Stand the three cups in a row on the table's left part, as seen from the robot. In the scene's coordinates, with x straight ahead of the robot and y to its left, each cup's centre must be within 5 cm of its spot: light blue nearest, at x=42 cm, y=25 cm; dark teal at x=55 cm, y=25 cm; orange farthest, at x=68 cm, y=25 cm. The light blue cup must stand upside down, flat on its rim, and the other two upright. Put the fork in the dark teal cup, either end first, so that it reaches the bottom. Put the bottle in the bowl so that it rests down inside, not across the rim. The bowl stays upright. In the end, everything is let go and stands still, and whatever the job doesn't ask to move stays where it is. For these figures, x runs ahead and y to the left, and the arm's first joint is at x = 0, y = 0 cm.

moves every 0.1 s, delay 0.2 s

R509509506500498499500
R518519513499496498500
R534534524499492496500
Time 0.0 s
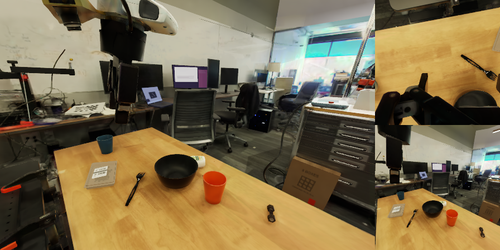C519 R461524330479598498449491585083e373409295

R547547534498488494500
R557556540497483492500
R562562543497481491500
R565564544497479490481
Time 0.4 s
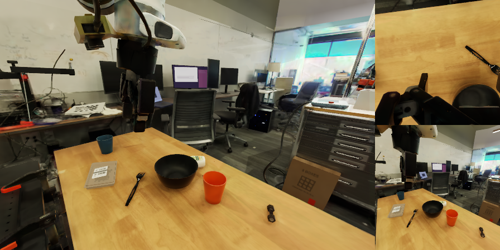C519 R469532336485599496442494581083e380410301

R566563543497478489481
R567562542498477489461
R567561541498478488470
R565558539498480489473
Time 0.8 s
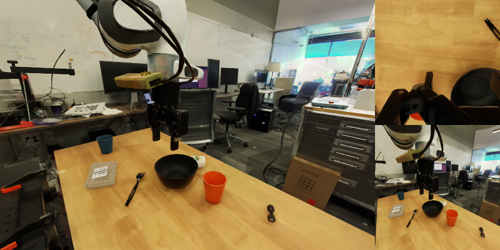C519 R485550349497600493427503568068e397417315

R563556537498482490482
R553546531499487493491
R545537526499490495500
R532522516499493497500
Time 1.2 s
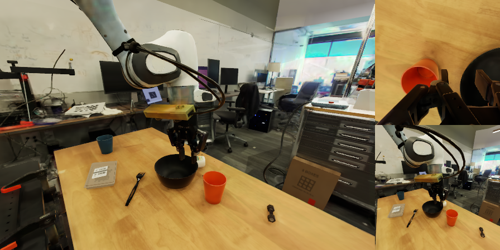C519 R501567360508599493417511554036e411429327

R522510509500496498500
R514502504500497498500
R509499501
R506498500
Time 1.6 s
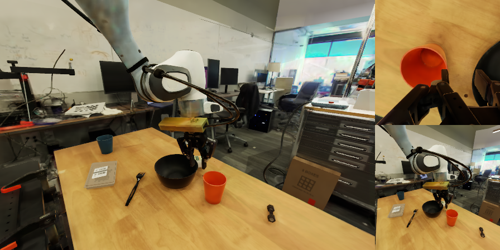C519 R508575365511599492414514550036e418438332

R505499500
R504500500
R503500500
hold
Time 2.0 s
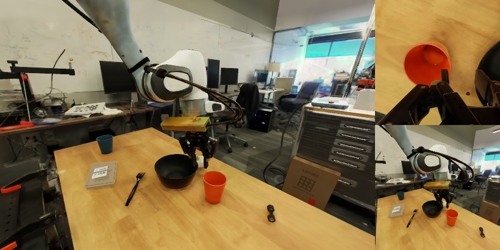C519 R510574365512599493414514549036e418438332

hold
hold
hold
hold
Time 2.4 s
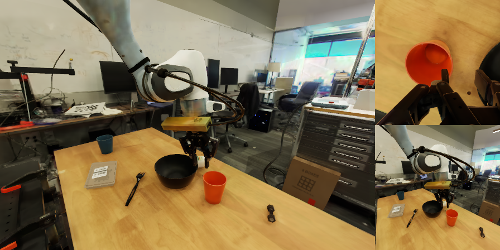C519 R510574365513599493413515548036e419438332

R504514496
R509527493
R510537492
R509541494
R507530498
R505517501
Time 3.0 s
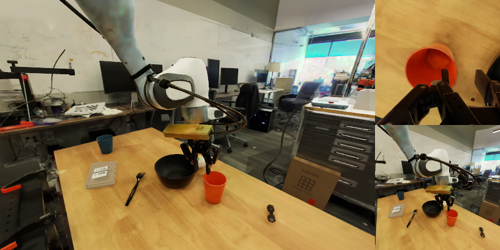C519 R512581363513599493413515548036e421442332

R503505503
R502498503
R501496502
R499497501
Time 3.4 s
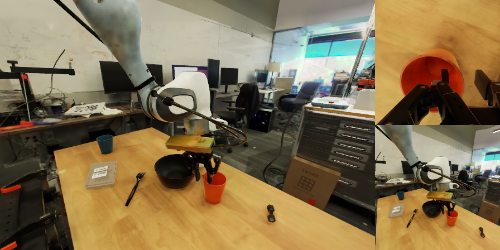C519 R513587363513599492413515548036e424447334

R498499499
R497499499
R497499499
R497499499
R497499499
R497499499
